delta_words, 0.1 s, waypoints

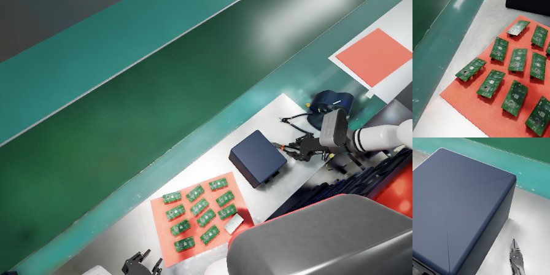R 284 697 249, -50 84 19, 35 0 93, 28. L -140 651 -68, 32 81 49, 84 0 -54, 34. Camera 734, 0 92 38, 100 0 0

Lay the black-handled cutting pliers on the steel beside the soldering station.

R left 7 down 20 away 2 tipaway 0 open 15 L near 1 tipaway 0 open 1
